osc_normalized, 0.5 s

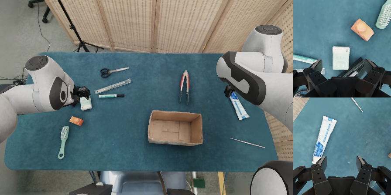R 560 -420 175, -17 -15 -97, -64 77 -1, 60. L 490 326 113, 0 1 -100, -37 93 1, 85. Camera 229 -33 852, 37 2 -93, 6 -100 0

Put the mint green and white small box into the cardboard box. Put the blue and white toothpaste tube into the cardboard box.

[0.280, -0.209, -0.169, -0.042, 0.061, -0.268, -0.41, 0.033, 0.019, -0.039, 0.003, 0.001, -0.052, -1.00]
